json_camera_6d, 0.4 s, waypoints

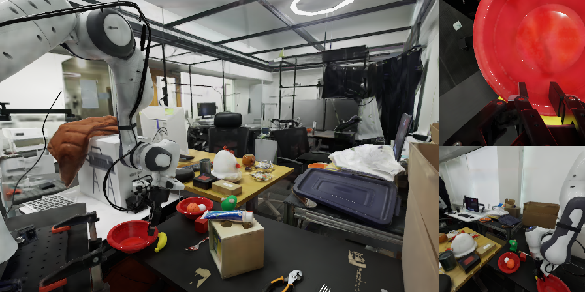R -259 320 801, -21 97 -12, -36 4 93, 30. Camera 519, -2 -98 -19
{"arm": {"position": [-0.259, 0.320, 0.801], "rotation": [-0.910, -0.237, -0.340, -0.359, 0.039, 0.933], "gripper": 0.030}}

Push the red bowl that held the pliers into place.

{"arm": {"position": [-0.266, 0.310, 0.795], "rotation": [-0.910, -0.240, -0.338, -0.356, 0.033, 0.934], "gripper": 0.031}}
